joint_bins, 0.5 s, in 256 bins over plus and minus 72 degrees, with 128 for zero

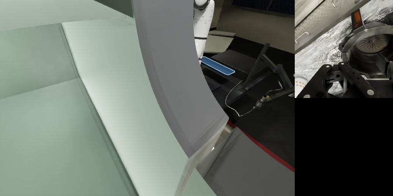R joints -61 -1 31 -145 -30 166 41, 480 -261 360, 27 -30 -91, 69 72 -3, 57. Camera 886 615 957, -45 -61 -66, -80 60 0

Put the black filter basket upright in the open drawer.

127 132 125 132 125 128 130 166
